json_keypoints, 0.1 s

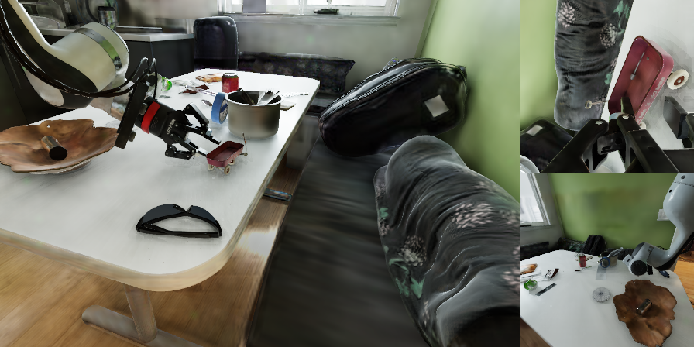R 646 -56 41, 50 -74 -45, -39 28 -88, 36. Camera 280 -503 309, 67 55 -50, 65 -76 4
{"arm": {"points": [586.4, 33.4, 95.1, 656.7, -63.4, 65.7, 635.1, -47.9, 16.4]}}

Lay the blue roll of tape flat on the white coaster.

{"arm": {"points": [577.9, 68.4, 117.1, 650.0, -27.8, 90.5, 624.7, -17.6, 42.5]}}
